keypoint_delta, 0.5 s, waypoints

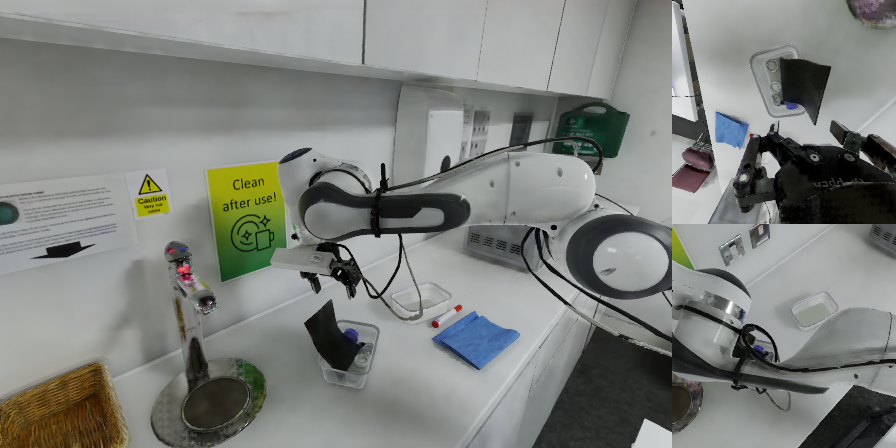R 2 404 661, 23 96 15, -87 13 48, 87. Camera 555, 0 33 94, 100 -1 0

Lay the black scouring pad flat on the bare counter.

R505545511498499503503501494
